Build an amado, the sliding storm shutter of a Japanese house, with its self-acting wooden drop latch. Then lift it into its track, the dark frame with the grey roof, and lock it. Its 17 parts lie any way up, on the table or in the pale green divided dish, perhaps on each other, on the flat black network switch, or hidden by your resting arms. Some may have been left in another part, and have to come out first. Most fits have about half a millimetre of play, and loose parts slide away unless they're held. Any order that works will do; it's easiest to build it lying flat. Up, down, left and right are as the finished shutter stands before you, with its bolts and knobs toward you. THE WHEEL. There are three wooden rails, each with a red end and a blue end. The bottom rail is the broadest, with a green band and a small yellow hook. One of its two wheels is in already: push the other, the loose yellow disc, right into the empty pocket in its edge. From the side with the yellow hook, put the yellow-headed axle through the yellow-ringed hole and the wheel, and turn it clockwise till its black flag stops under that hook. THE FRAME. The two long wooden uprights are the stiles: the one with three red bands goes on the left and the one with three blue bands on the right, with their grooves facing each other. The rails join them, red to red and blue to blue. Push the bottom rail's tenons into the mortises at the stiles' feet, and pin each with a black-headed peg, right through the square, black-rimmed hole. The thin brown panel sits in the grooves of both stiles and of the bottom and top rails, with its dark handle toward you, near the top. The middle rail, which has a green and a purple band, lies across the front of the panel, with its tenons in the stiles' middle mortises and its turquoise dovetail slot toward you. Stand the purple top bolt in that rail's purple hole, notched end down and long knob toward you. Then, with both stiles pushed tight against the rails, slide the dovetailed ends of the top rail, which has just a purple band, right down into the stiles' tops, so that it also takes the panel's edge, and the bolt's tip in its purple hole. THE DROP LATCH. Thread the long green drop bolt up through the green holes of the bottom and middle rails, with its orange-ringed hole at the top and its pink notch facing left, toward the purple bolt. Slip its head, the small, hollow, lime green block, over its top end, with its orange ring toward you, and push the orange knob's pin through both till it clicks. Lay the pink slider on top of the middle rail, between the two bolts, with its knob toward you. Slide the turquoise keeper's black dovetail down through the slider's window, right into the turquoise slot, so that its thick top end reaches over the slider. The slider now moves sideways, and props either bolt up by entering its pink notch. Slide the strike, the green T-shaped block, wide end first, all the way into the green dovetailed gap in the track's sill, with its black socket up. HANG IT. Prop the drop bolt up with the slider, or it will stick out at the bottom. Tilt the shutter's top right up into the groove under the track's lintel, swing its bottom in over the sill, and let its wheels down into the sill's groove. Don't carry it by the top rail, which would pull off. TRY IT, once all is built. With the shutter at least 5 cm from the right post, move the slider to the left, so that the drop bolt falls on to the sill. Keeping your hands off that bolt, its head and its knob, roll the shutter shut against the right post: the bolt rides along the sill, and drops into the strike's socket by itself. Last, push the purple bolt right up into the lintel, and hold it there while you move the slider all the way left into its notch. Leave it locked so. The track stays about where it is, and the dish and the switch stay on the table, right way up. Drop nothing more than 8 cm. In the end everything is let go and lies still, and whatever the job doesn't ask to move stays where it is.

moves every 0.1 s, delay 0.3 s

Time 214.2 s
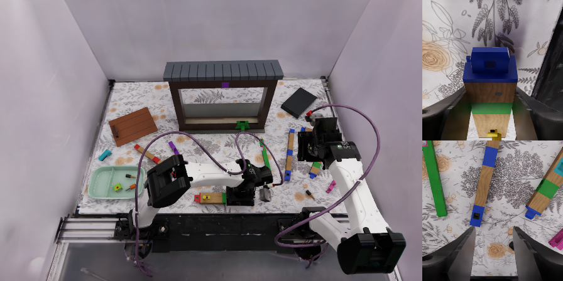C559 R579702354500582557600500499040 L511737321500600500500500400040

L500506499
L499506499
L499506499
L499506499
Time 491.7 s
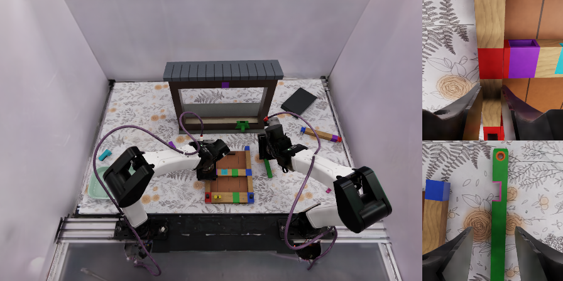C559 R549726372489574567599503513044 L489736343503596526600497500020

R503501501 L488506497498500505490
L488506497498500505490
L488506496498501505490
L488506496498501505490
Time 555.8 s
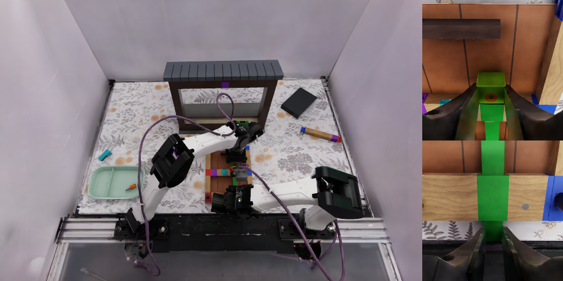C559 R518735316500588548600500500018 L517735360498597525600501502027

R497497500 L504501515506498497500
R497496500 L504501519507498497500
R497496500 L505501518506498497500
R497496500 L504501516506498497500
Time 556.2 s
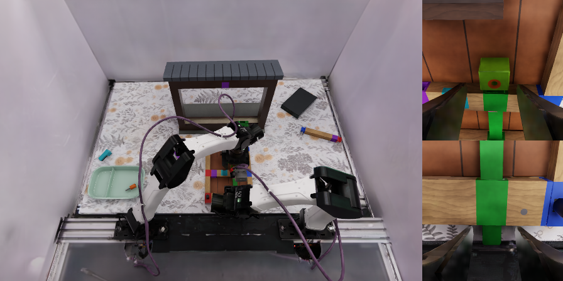C559 R518735316501588548600499500045 L516734356496598520600504500054

R497496500 L504501515505498497500
R497496500 L502501513505498498500
R497497500 L500501509503499499500
R498497500 L499502503
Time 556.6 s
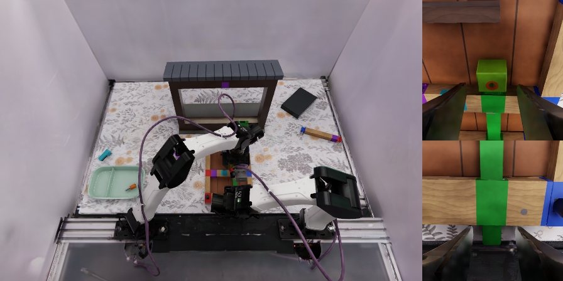C559 R518735316501588548600499500045 L517734357498598521600502500054

R499498500 L498502499
R499498500 L497502498
R499498500 L497502497
L497501497
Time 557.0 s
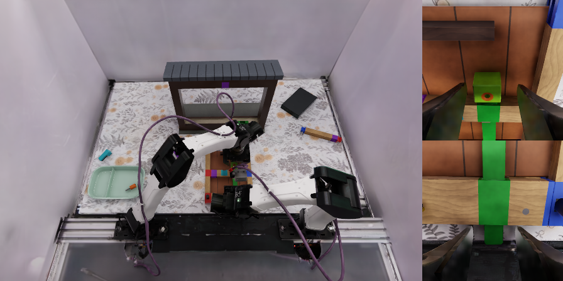C559 R517735316501588548600499500045 L518734361500597525600500502054

R500493498 L498495497
R500488497 L498489496
R501477494 L498476495
R503470492 L499465494
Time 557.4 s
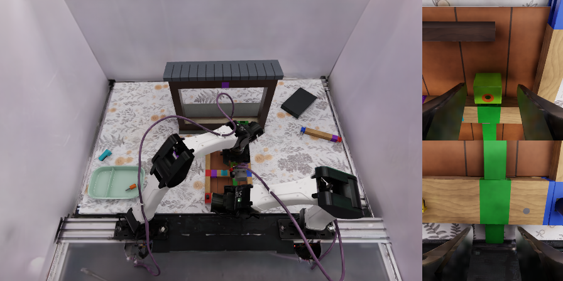C559 R517735316500588548600500500045 L517734361499597525600500502054

R505478492 L501465496
R507489494 L503470497
R509500497500500496500 L501479496
R508504498500500496500 L501483496
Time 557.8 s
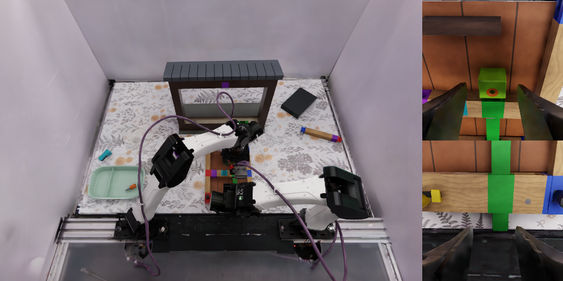C559 R515727316497587548600504499045 L516732360498597524600502502054

R505504498500499497500 L502484497
R504504499 L503484499
R503504499 L503487500
R503504499 L503493500
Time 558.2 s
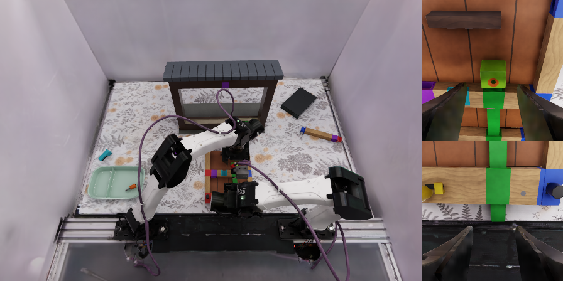C559 R516725315498588548600503499045 L516729360497597523600503502054

R503504499 L502500499
R503503500 L501504498
R503503500 L501505498
R503503501 L501504499
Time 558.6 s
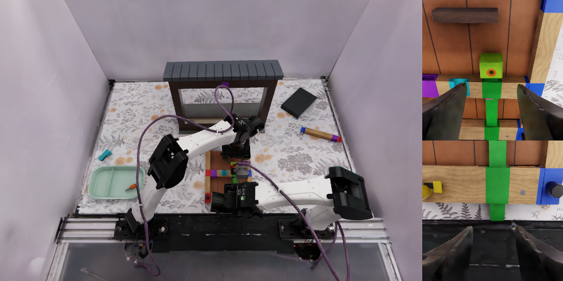C559 R516725315498588548600502499045 L517725360499597525600500502054

R503503500 L500504499
R503503500 L499504500
R502503500 L499504500
R501502500 L499504499
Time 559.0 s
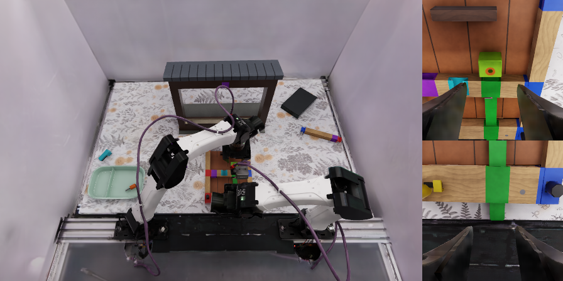C559 R516725314498587548600502500045 L517725360500597525600500502054

L499504499
L499504499
L499504499
L499504499
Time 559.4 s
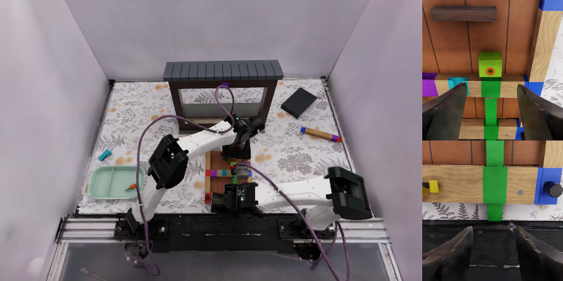C559 R517726314499588548600501500045 L517725360500597525600500502054

L499504499
L499504499
L499504499
L499504499
L499504499
L474499493497487501500
L448493487496474500500
L427485481495462498500
L423468486499455493500
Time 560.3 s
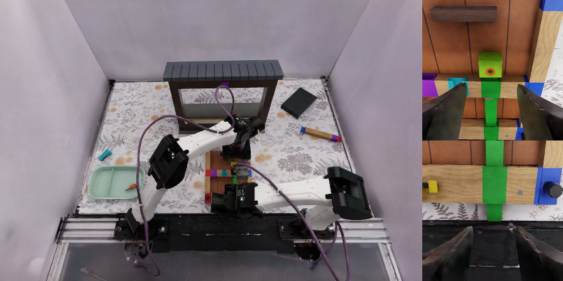C559 R517726314499588548600501500045 L517725360499597525600501503054

L427461490503452490494
L427469487502451490494
L425482482499451492485
L423489479497451493489
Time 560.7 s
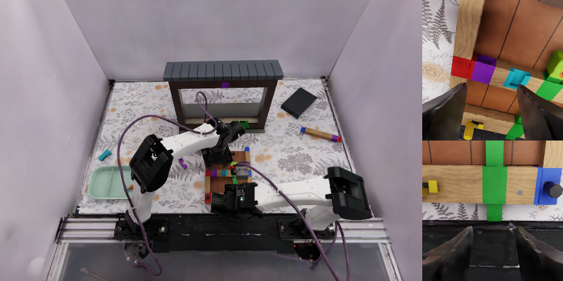C559 R517726314499588548600501500045 L495725353488598517594506534054

L423493479497451493482
L424494478498452493489
L424498477498453493488
L425501476498454493494
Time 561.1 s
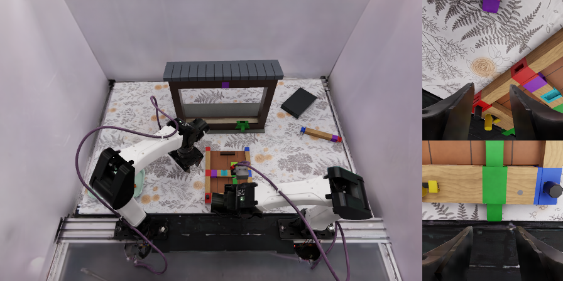C559 R517726314499588548600501500045 L470720348487599511568500573037

L425505475498455493500
L427508475498456493500
L428511475499458493500
L430514475499460493500
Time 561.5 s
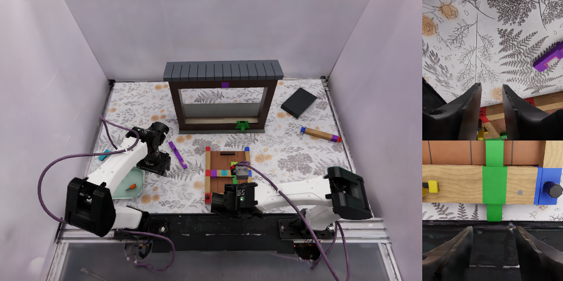C559 R517726314499588548600501500045 L444719342489599505523498597024

L431517477500463493500
L431519481502465493500
L454514491504479496500
L477508499505493498500
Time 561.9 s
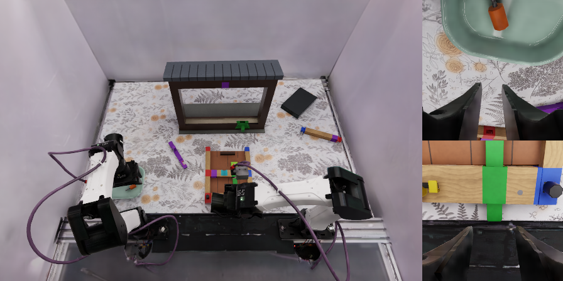C559 R517726314499588548600501500045 L419723334494600497470501595023

L496502506505504500500
L500498507505504500500
L500498505504503500500
L500498505504502500500
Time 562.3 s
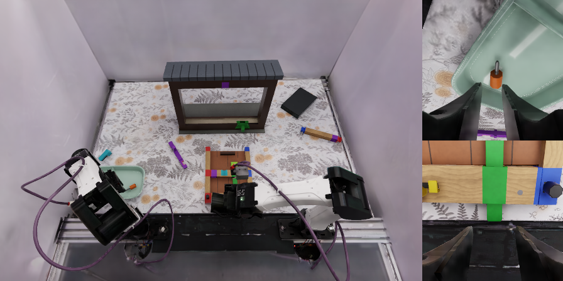C559 R517726314499588548600501500045 L404728329499600495445504583023

L500498504503502501500
L500498502
hold
hold
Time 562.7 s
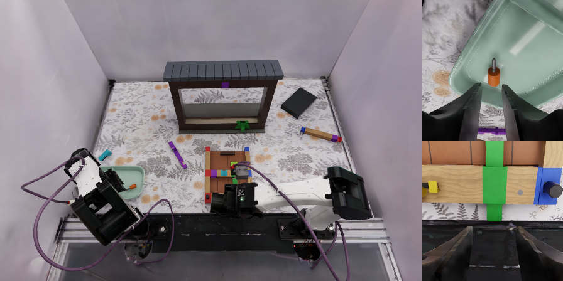C559 R517726314499588548600501500045 L404728330499600497447502585023

hold
hold
L501507500
L501512500
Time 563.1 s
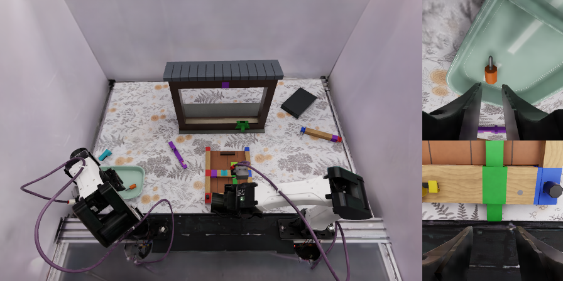C559 R517726314499588548600501500045 L404727330498600499448500585023

L501515500
L499511501
L498509503501499500500
L498508504
L499510502
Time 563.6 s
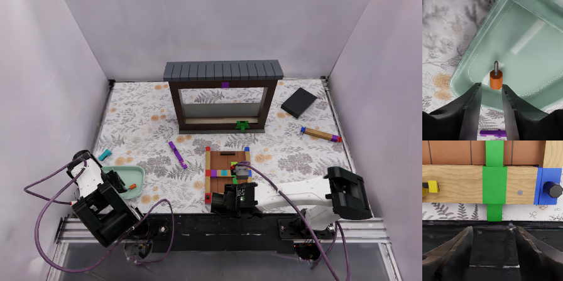C559 R517726314499588548600501500045 L406730329499600498448501585023

L499511502
L499511502500500499500
L498508502
L498505502
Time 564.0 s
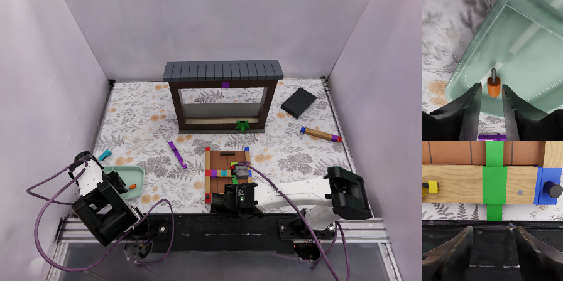C559 R517726314499588548600501500045 L405733330499600499448500585023

L498502502
L499501501
hold
hold
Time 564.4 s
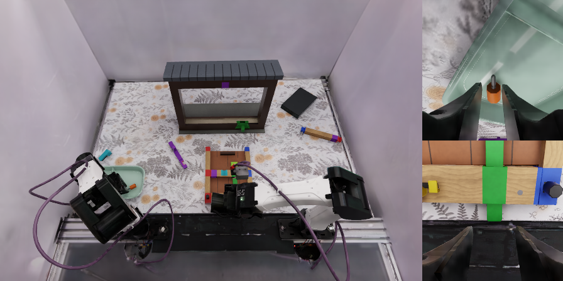C559 R517726314499588548600501500045 L405735330499600499448500586023

L500504500
L500507500
L500509500
L499510500
L498506502
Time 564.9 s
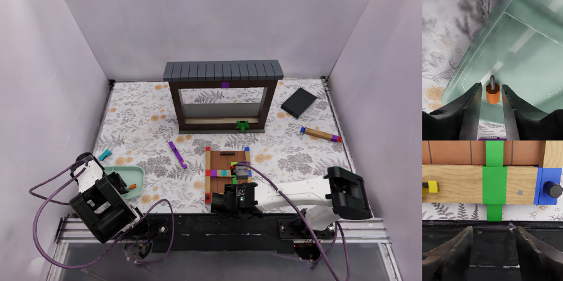C559 R517726314499588548600501500045 L405735330500600499448501586023

L498503502
L498500502
L498500501
hold
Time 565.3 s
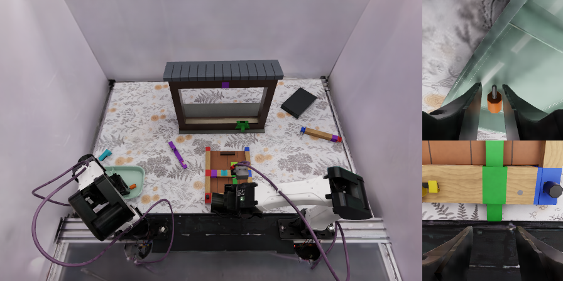C559 R517726314499588548600501500045 L405738330500600499448501586023

hold
L500500500500499500477
L500500500500499500477
L500500500500499500486
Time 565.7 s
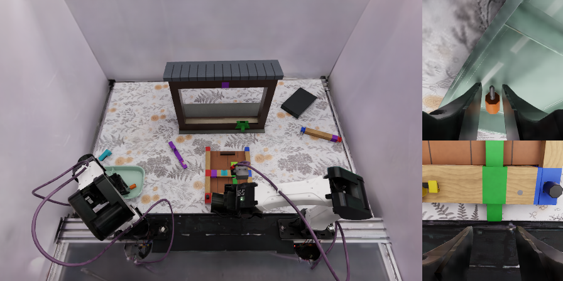C559 R517726314499588548600501500045 L405738331500600499449501586023

hold
hold
hold
hold
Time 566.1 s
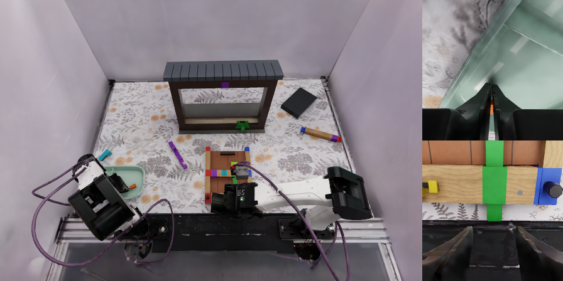C559 R517726314499588548600501500045 L405738331500600499449501586004

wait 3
R490479513500486502500 L500486500
R479458525499471503500 L500473499
R468437536503458506500 L515459505504506497497
R460422539506449510500 L528449513509511495497
R458421535512444509500 L549448520514519490497
R459424532518442508500 L565449522516525485497
R459427532524443506500 L573450524516527481497
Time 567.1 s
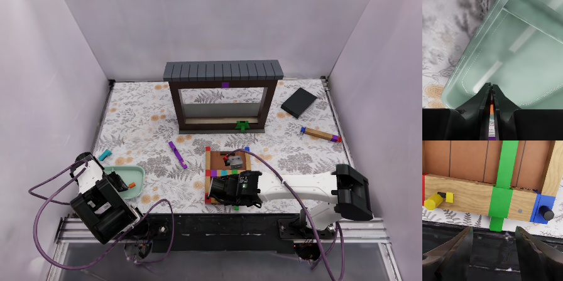C559 R513717323491587548598500520045 L406732332499600502449498586004

R458426532529445507500 L575448525517528479497
R458422533536449508500 L575447527517529478497
R457418533540452509500 L574445527517528477497
R457417533545456509500 L574444528516529476497
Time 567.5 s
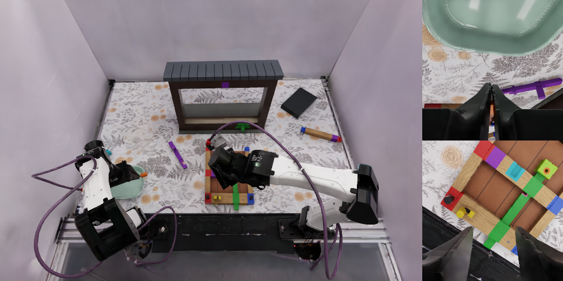C559 R504698334465580548578497562045 L423719339512598516471488595004

R457414533548459509500 L574444529515529475497
R466429523538470510500 L574443529514530474497
R475443513526480510500 L574442529514530473497
R483455505515487511500 L569443529514528473497
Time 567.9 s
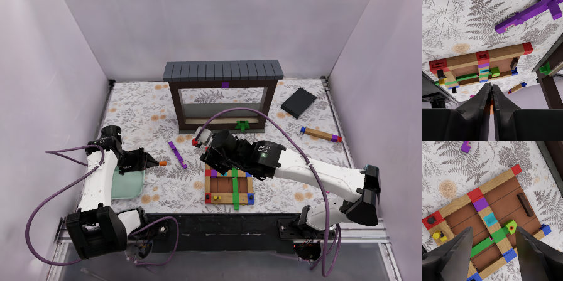C559 R495683344444565551546473585045 L444706347536590523498476597004

R487462501509491511500 L564444527514527474497
R489465499506493512500 L554450522512524477497
R489466498505495512500 L547455518511522479497
R490468498504496512500 L531466510510516485497
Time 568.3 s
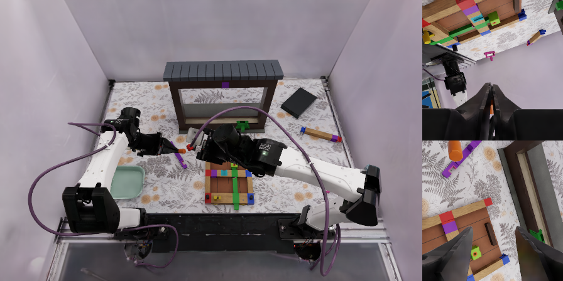C559 R490676349435555553530454584045 L464694355561578515518469593004

R493475499503497509500 L519474504509511489497
R495487500501498506500 L510480500507507492497
R498499500 L508482500507505494497
R499506501 L507483501506504495497
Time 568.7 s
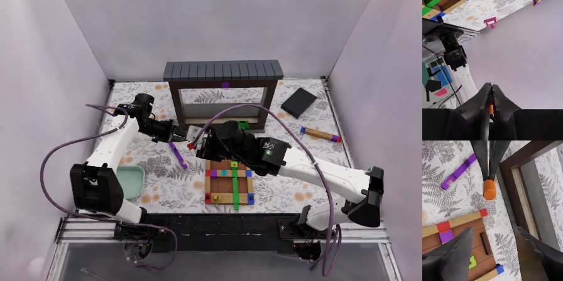C559 R487667349428546552530453583045 L476686360574567506528461587004

R500508500 L507484501506504495497
R501508500 L506486501506503496497
R501508500 L504491500504503497497
R501508500 L502495500502501498497
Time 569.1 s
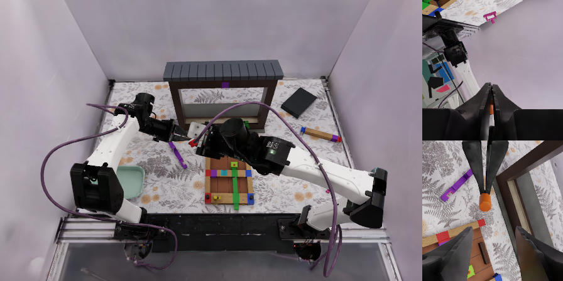C559 R487665349426543551530453583045 L477684360575565506529459586004

R501508500 L501497501
R501508500
R501508500
R501507500
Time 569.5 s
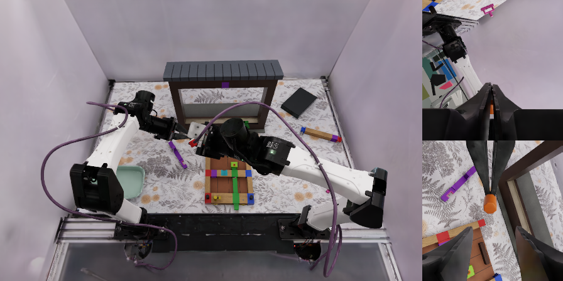C559 R487665349426543551530453583045 L478682360578563506530454584004

R500506500
R500504500
R500504500
R500504500
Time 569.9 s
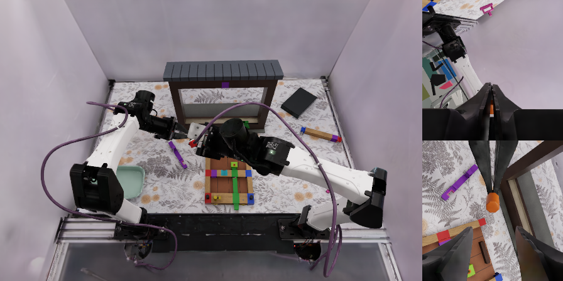C559 R487666349426544551530453583045 L479681360578562507529454584004

R500504500
R500503500
R500503500
hold
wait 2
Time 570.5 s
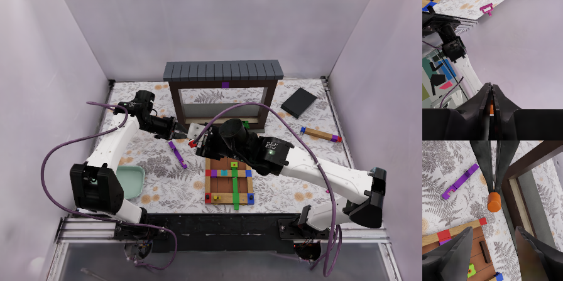C559 R487667349426545551530454583045 L479681361578562507529454584004

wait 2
R495504505500501499500
R490507510
R487509513
R489502511
R489493509502500503500
R488486508503500505500
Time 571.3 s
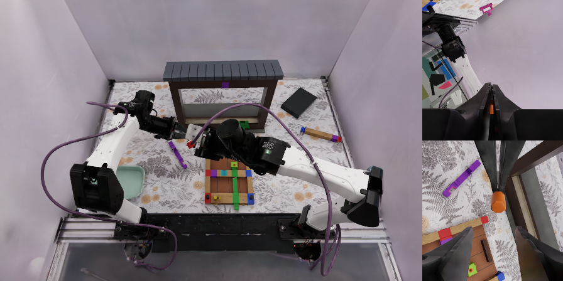C559 R486671350428548551529454584045 L479681361578562507529454584004

R487486509503500505500
R486486510503500505500
R488482508504500505500
R488480508504500506500
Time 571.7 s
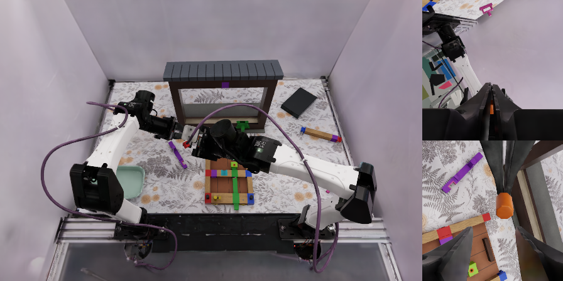C559 R484675352431551550528455585045 L479681361578562507529454584004

R487479508504499507500
R487480508504499507500
R489481507504499506500
R491480505504499506500
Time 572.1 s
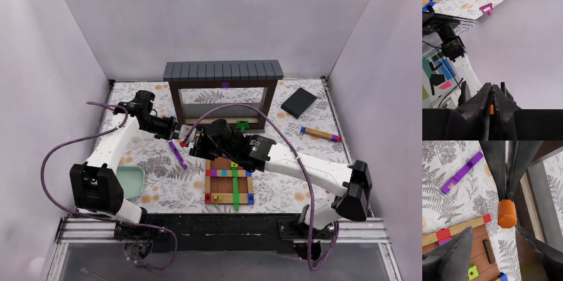C559 R483677354432552551528455585045 L479681360578562507529454584004

R492478504504499506500
R492477503504499506500
R492478503504499506500
R492478503504499506500
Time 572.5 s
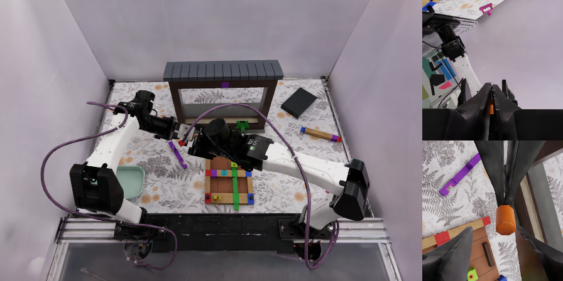C559 R482678355432552551528455585045 L479681361578562507529454584004

R493481503504499505500
R495488502503499503500
R498494501
hold
hold
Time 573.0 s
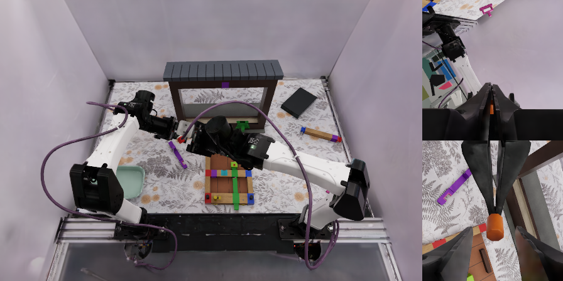C559 R480673356429547552531454583045 L479681361578562507529454584004

hold
R500502499500500500500
R500503500500499501500
R500503500
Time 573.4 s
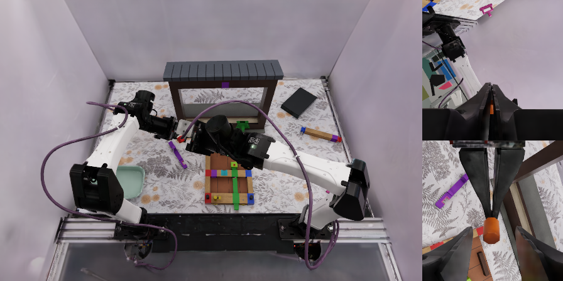C559 R479672356428546552530453583045 L479681361578562507529454584004

R501503499
R502505499499500500460
R503507499499500499460
R503507500499500499466
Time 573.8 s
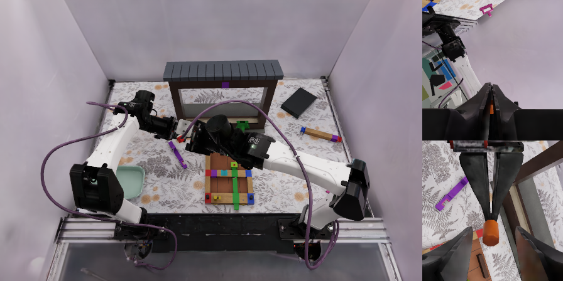C559 R479671356427545552530453583045 L479681361578562507529454584004

R504505500499501499486
R504504500499501499486
R504504500499501499486 L500499498
R504504500 L500499498
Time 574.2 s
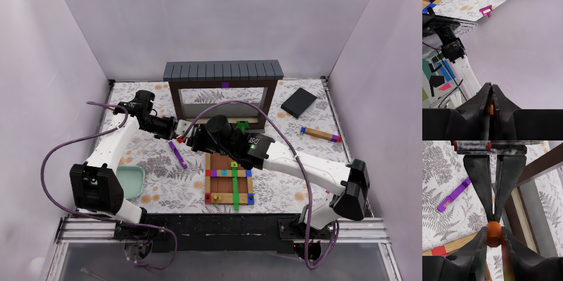C559 R478672355426545551529454584015 L478682361577563508529454584004

R504503500 L500499498
R504503500 L501498498
R504503500 L501498498
R504503500 L501498498
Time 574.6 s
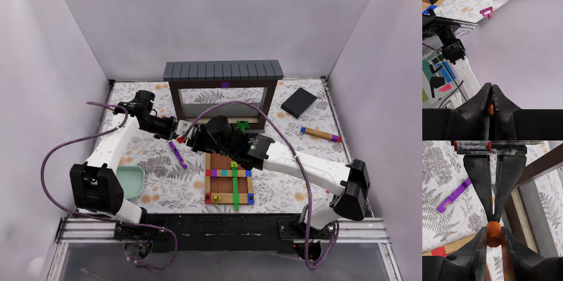C559 R478672355426544551530454584015 L478682361577563508529454584004

R504503500 L501498498
R504502500 L501498498
R504502500 L501498498
R504502500 L500498498
R503502500 L500498499
R503503500
R503503501
R502503501 L500499499501501500515
R502503501 L500499499500501500515
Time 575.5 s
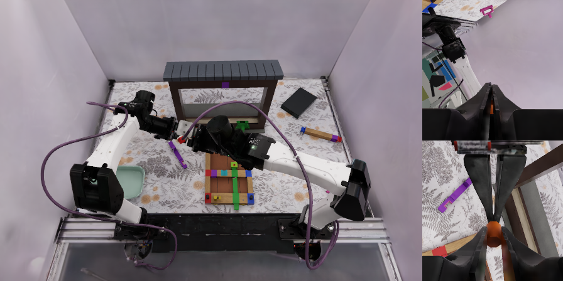C559 R478672355426544550529454584016 L478682361577563507529454584004

R502503501 L500499499501501500514
R495496500 L499501502
R489488498503498505490 L498503504
R488487498503498506490 L499503504501498503500
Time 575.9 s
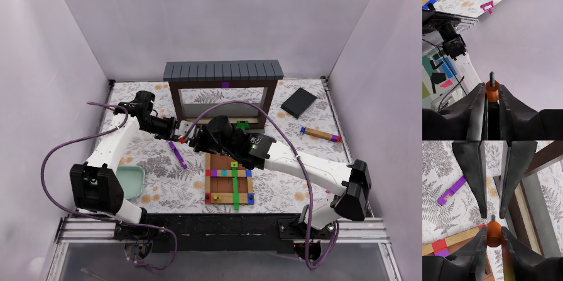C559 R482676356430550551529455584016 L479681359579561505530454584018

R489487500503498506490 L499503504501498502500
R490488500503499505490 L493499505500498503500
R492491500502499504490 L486496506500497503500
R494494499 L477488504500497503500
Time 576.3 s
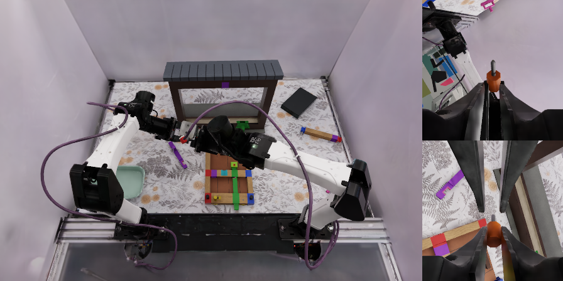C559 R482675356430550551529454584016 L479681359579561505530454583018

R497497500 L468481503500497503500
L475486500499499503500
L486494498497501502500
L496504496495502502500
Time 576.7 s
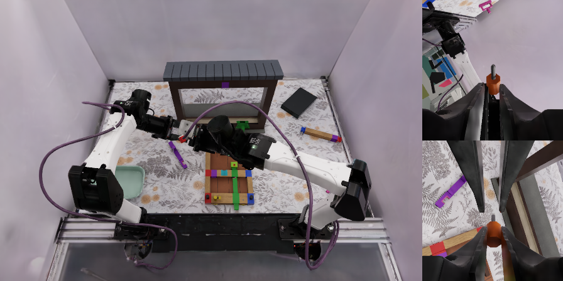C559 R480673356428546552530454583016 L475678360578561508528453584018

L498506498495501501500
L499504500497501501500
L499503501
L500503502
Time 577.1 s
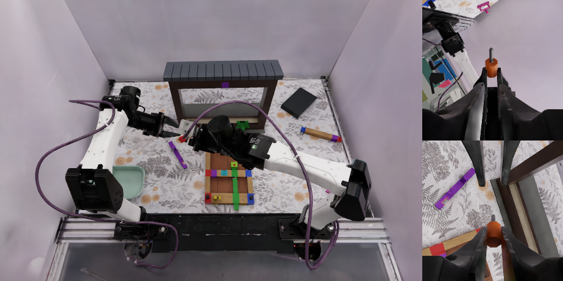C559 R480673356428545552531454583016 L470674360578562509528453584018

L500502502
hold
hold
hold
